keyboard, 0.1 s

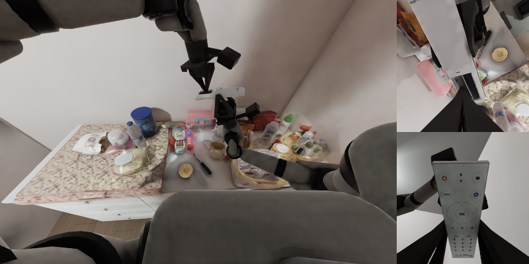R 72 189 357, -43 -90 7, 26 -6 96, 37. L 24 177 375, 23 97 5, -56 18 -81, 0. Base. Camera 604, 0 72 70, 100 -1 0

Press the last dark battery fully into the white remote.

R> a1 r3 s2 i1 x37 L> a8 r7 w3 i1 e1
